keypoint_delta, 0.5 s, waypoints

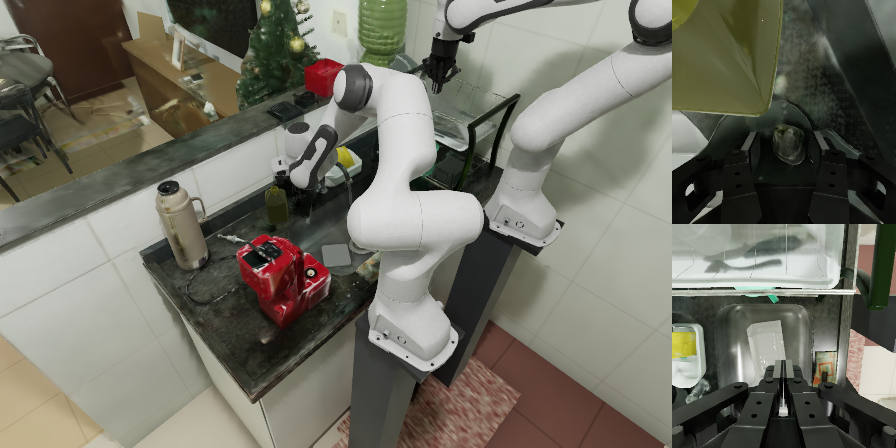R 313 569 1184, -1 100 0, 69 0 -72, 1. L -146 972 1131, -9 99 14, -22 -16 96, 42. Camera 1007, 0 70 71, 100 0 0

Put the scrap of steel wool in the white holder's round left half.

R500500500503500497497500504 L500500500509506461491493541
